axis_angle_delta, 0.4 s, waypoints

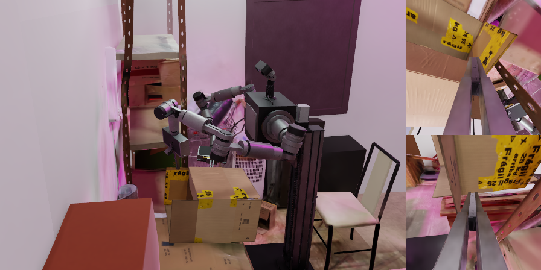R 292 24 180, 18 92 -36, 98 -15 10, 0. L 470 219 314, -6 -16 -98, 46 -88 12, 0. Camera 527 1773 1033, -10 -93 -34, -99 11 0

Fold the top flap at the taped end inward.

right position: 0.0 0.0 0.0; rotation: 0.47 -0.74 -0.48 0.1
left position: 0.9 -3.1 0.9; rotation: -0.68 -0.66 0.31 2.6
